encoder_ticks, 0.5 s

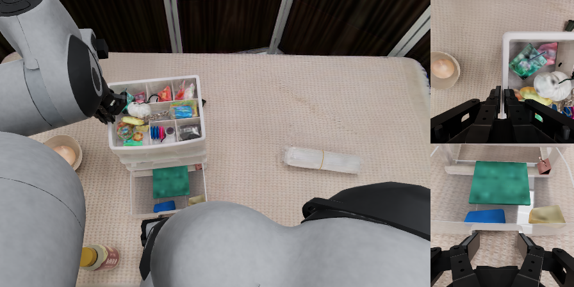R joints 51 16 9 -150 -109 148 111, 252 91 23, 59 8 -80, 14 -99 0, 53. L joints 61 -28 -63 -142 -30 125 -34, 443 222 232, 1 0 -100, 14 -99 0, 5. Camera 147 -21 841, 36 1 -93, 2 -100 0
2625,2234,2150,343,802,3734,3311,53,2744,1733,1334,429,1701,3470,1667,5

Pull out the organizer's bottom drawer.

2634,2227,2155,332,823,3733,3305,58,2742,1733,1336,429,1701,3469,1667,0
